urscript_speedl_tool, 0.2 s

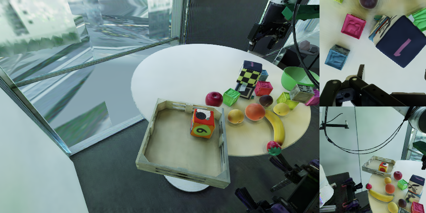R 420 300 623, -2 100 0, -97 -2 -24, 88. Camera 518, 0 72 69, 100 0 0

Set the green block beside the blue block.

speedl(in_tool([0.051, 0.080, 0.002, -0.01, 0.01, 0.72]), a=5)
rq_move(0)
